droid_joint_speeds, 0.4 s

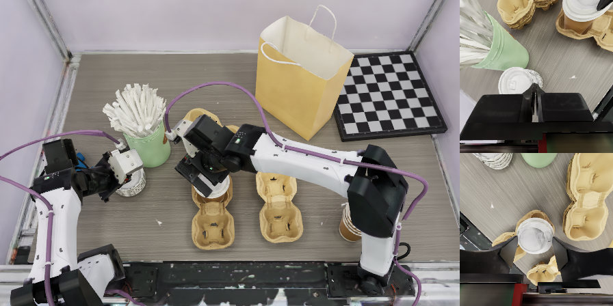R joints 59 108 88 -39 4 4, 231 78 117, 31 42 -85, 82 -57 1, 77. L joints 18 54 35 -45 45 73, 226 279 115, 52 -57 -63, -83 -49 -24, 2. Camera -176 23 951, 49 0 -87, 0 -100 -1

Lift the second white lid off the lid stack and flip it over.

[0.00, 0.00, 0.00, 0.00, 0.00, 0.00, 0.00, 0.00, -0.01, 0.00, -0.01, 0.00, 0.00, 0.99]
